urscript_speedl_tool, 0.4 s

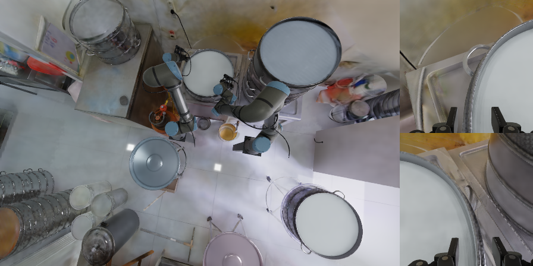R 169 1167 647, 41 71 57, 81 0 -58, 41. L -244 1165 945, 42 70 57, 81 0 -59, 40. Camera 1308, -9 99 14, 100 10 0

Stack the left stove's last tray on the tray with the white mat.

speedl(in_tool([-0.056, -0.001, 0.058, 0.00, 0.00, 0.00]), a=5) # right
rq_move(138) # right
speedl(in_tool([-0.057, -0.002, 0.057, 0.00, 0.00, 0.00]), a=5) # left
rq_move(138) # left
